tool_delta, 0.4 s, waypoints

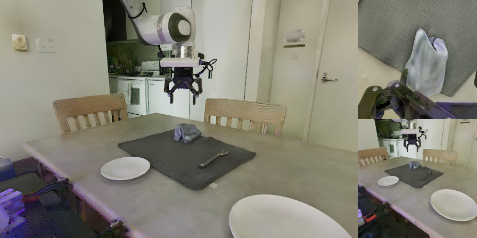R 16 141 807, -1 100 0, -96 -1 27, 88. Camera 296, 0 24 97, 100 0 0

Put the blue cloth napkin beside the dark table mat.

R491498625500500512499
